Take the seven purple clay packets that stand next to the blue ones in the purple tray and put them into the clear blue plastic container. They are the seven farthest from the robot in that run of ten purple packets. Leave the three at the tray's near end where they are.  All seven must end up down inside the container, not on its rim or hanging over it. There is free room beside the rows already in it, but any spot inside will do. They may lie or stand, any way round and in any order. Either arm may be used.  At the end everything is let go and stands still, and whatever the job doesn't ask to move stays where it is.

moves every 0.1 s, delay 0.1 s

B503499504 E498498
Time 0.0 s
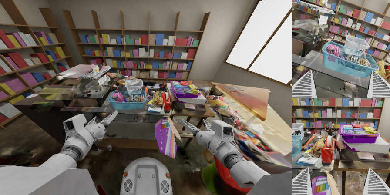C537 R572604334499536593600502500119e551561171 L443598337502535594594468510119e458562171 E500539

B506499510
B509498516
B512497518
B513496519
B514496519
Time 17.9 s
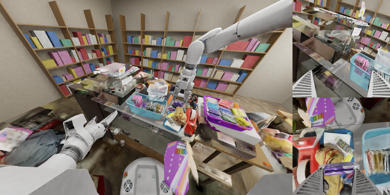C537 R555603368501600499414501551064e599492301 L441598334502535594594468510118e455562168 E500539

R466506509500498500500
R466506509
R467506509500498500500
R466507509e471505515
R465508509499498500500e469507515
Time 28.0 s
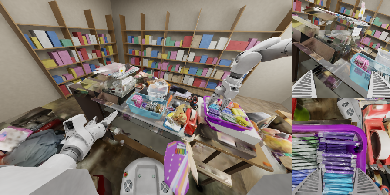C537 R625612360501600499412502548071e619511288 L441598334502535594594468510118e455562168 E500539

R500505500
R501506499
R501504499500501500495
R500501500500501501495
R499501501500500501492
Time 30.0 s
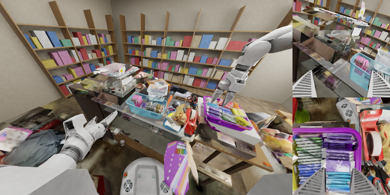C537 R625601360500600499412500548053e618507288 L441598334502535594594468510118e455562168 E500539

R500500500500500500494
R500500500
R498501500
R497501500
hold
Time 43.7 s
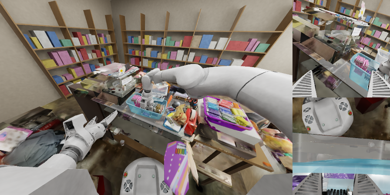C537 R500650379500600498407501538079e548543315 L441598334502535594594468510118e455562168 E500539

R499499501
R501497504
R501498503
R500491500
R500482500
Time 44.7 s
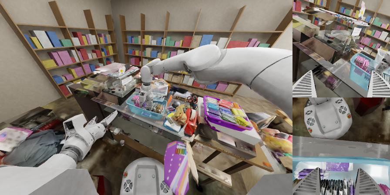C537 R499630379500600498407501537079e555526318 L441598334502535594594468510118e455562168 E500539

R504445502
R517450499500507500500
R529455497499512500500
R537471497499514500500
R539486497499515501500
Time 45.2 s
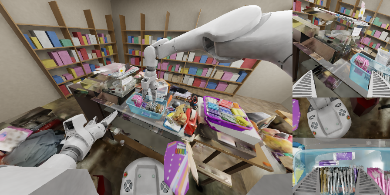C537 R508608377500600497413501549079e565508317 L441598334502535594594468510118e455562168 E500539

R535492496499514501500e528472491
R535495495499514501462e525474489
R534495495499515501462
R533496496499514501482
R533497496499514502500
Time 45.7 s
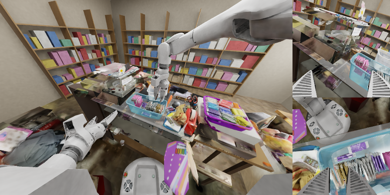C537 R525605374498600496427501568040e579497312 L441598334502535594594468510118e455562168 E500539

R535498494499515502500
R534498494499514501500
R533498494499514502500
R535498494499515502500
R533498495498514502500e519490486
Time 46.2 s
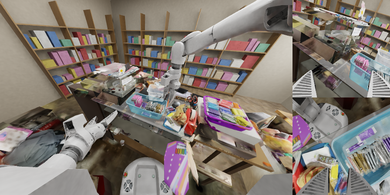C537 R542605371494600495445501583040e591492306 L441598334502535594594468510118e455562168 E500539

R533498495499514502500
R534497495500515502500
R532497494499514502500
R532498495499514502500
R535499493499515502500
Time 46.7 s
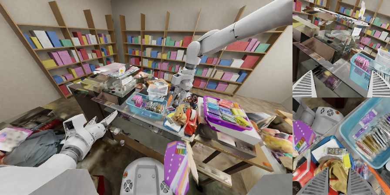C537 R559604368491599495465501594040e601489298 L441598334502535594594468510118e455562168 E500539

R533499494499514502500
R532498494500514502500
R534498493500516502500
R531498494500515502500e523509481
R532498495500514503500e523513481
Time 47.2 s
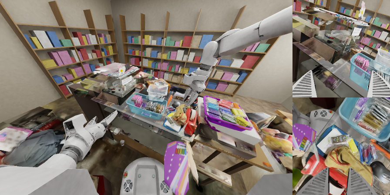C537 R577602365487599499491500600040e612489288 L441598334502535594594468510118e455562168 E500539

R535500492499515503500
R534500492499514502500
R533498493499514502500
R535498492500515502500e519516479
R532498493500514502500e519519480
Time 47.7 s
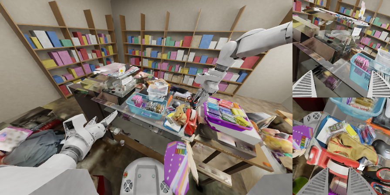C537 R593601362485599502513500599040e619494279 L441598334502535594594468510118e455562168 E500539

R530500492500514503500
R534500493500515503500
R533500493500514502500
R532502493500513502500e512519483
R533505492500513502500e511524483
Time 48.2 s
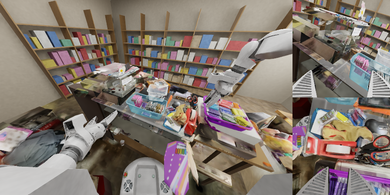C537 R611601359483598507537500593040e626501270 L441598334502535594594468510118e455562168 E500539

R527508492500512503500
R520511493500508502500
R517513494499505501500
R514513495499504501500
R511513495499503500500
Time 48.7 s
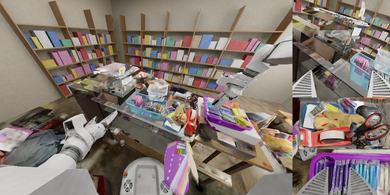C537 R619604358481598509546500589040e629507266 L441598334502535594594468510118e455562168 E500539

R509513495
R506512495e502511497
R505512495e502511497
R502512493
R502509494
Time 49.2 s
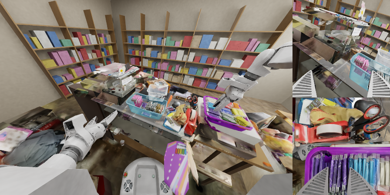C537 R622608357482598509547500588040e629511265 L441598334502535594594468510118e455562168 E500539

R502508496
R503509496
R503509496
R502507497
R501505497
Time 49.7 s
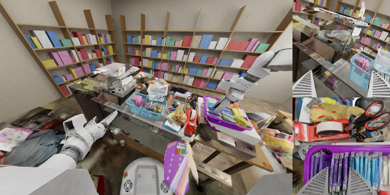C537 R623610356482598509547501588040e629511265 L441598334502535594594468510118e455562168 E500539

R501504497
R501504497
R501504497
R500503498
hold
hold
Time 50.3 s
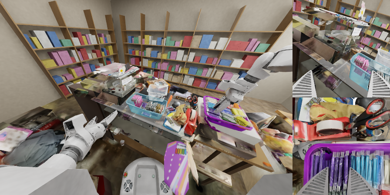C537 R623611356482598509547501588040e630512265 L441598334502535594594468510118e455562168 E500539

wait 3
R500502500500501501500
R500504500
R500505500
R500504501
R500503501
R499502501
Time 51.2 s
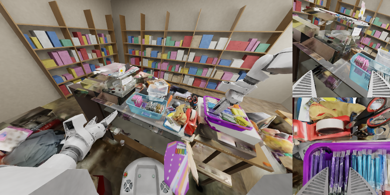C537 R623613355481598509548502588040e630512265 L441598334502535594594468510118e455562168 E500539

R499502501
R498503501
R498504500
R498504500
R499504500
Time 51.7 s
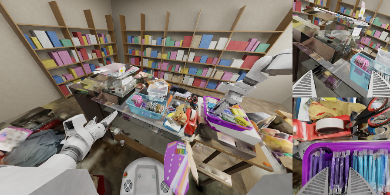C537 R623614355481598509548502588040e630513264 L441598334502535594594468510118e455562168 E500539

R500502500
hold
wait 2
R500501500500500499495
R500501501500500499495
R501496500500500500492
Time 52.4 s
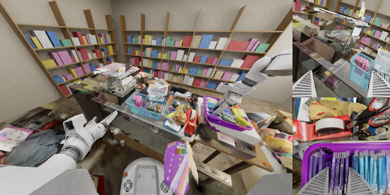C537 R623615355481598509548501588036e630513264 L441598334502535594594468510118e455562168 E500539

R501493500500500500492
R500487500500500500492
R500484500500500500492
R500481501500500500495
R500479501500500499495
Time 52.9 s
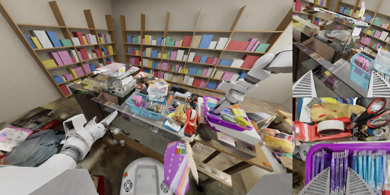C537 R622610355480598509548502588033e630512264 L441598334502535594594468510118e455562168 E500539

R501478502501500499506
R500477501
R500485501
R500494501
hold
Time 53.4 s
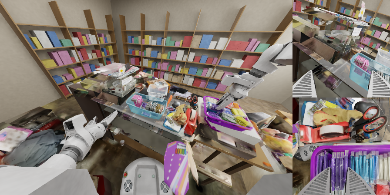C537 R623602355481598510548501588033e629509263 L441598334502535594594468510118e455562168 E500539

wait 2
R486495503
R472492507
R465493510
R465499508
R472501506
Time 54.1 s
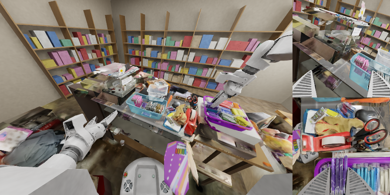C537 R610599359481598510548500587033e628506267 L441598334502535594594468510118e455562168 E500539

R472502505
R467503507499499500500
R467504506
R467506506
R465505506
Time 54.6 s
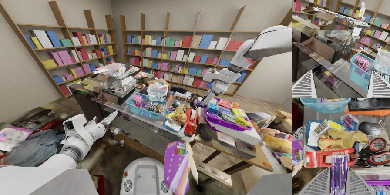C537 R595600363481598510548501588033e625502274 L441598334502535594594468510118e455562168 E500539

R467505505499499500500
R467505506
R465505507500499500500
R466505506
R466505505499499499500e487504522
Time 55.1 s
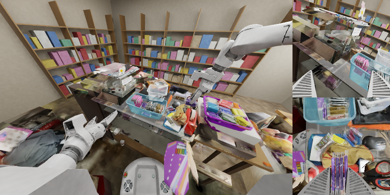C537 R577601367480598510547500588033e619500283 L441598334502535594594468510118e455562168 E500539

R466506506e486506523
R468509503498499500500
R468507505
R465505507
R466505506
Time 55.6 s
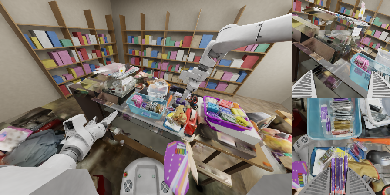C537 R560602371481598509546501589033e612501294 L441598334502535594594468510118e455562168 E500539

R467505506499499500500
R465505507
R466505507e479509520
R466505507500499499500e478510520
R467507506
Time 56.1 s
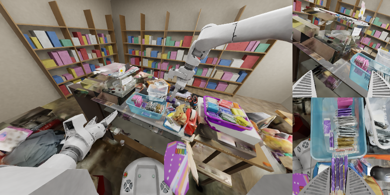C537 R543602376481598509545500590033e601502303 L441598334502535594594468510118e455562168 E500539

R466506505
R466505506499499500500
R464505506
R464504506
R465504506
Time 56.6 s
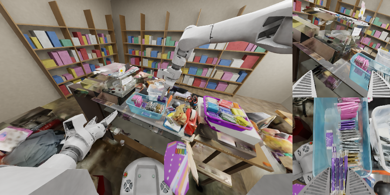C537 R526604380481598509544501590033e588505311 L441598334502535594594468510118e455562168 E500539

R463504507499499500500
R464505506
R463504505500498500500
R463504505
R464504505
